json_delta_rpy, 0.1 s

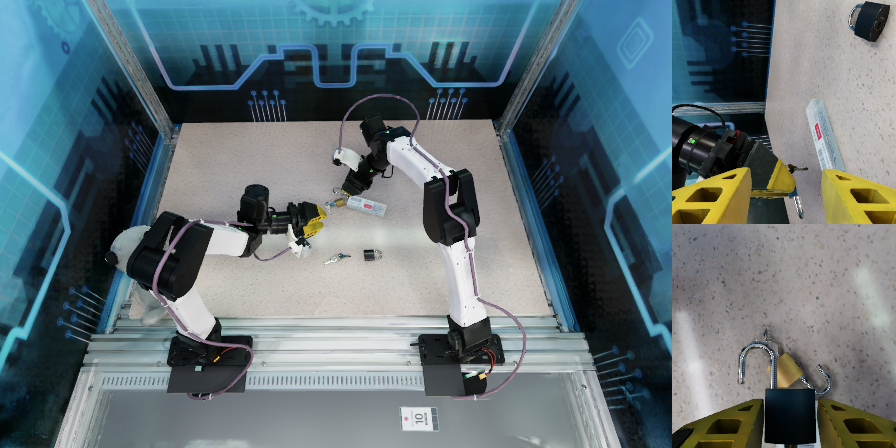R 443 -38 81, 5 54 -84, 94 -30 -14, 24. L 309 36 119, 23 -94 -27, -15 24 -96, 35. Camera -190 -7 946, 51 0 -86, -1 -100 -1

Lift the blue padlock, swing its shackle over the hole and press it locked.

{"right": {"position": {"x": -10.0, "y": 0.8, "z": 0.8}, "rotation": {"roll": 1.0, "pitch": -0.2, "yaw": 2.5}, "grip": 0.00}, "left": {"position": {"x": 0.5, "y": -0.5, "z": 0.7}}}
